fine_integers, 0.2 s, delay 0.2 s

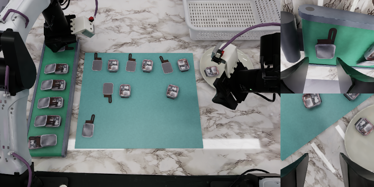R 279 -229 111, 34 53 -78, 84 -55 -1, 58. L 477 302 47, 0 0 -100, -98 -19 0, 53. Camera 7 3 704, 40 0 -92, 2 -100 1
27908,-22896,11126,-23674,-12722,-8300,5841,47724,30207,4666,-24223,19991,29,5259

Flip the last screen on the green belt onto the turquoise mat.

27905,-22880,11133,-23665,-12732,-8309,5960,47574,30079,3848,-24275,20099,188,5322
